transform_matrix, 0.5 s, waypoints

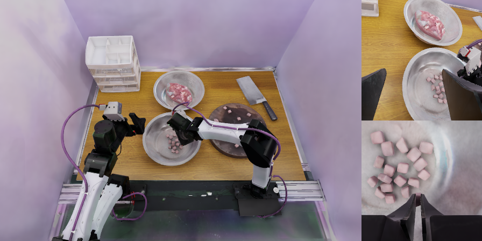R 239 23 51, 40 19 -90, 44 -90 1, 7. L 251 236 247, 94 -25 -25, -17 -94 30, 86. Camera -169 45 965, 50 -1 -87, -1 -100 0
right matrix: 0.802 0.440 0.403 0.239 0.399 -0.898 0.187 0.023 0.444 0.010 -0.896 0.051; gripper: 0.007
left matrix: 0.310 -0.170 0.935 0.251 0.239 -0.938 -0.250 0.236 0.920 0.301 -0.251 0.247; gripper: 0.086

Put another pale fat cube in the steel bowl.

right matrix: 0.804 0.434 0.407 0.240 0.391 -0.901 0.189 0.023 0.448 0.007 -0.894 0.055; gripper: 0.000
left matrix: 0.310 -0.172 0.935 0.251 0.238 -0.938 -0.251 0.236 0.920 0.301 -0.250 0.248
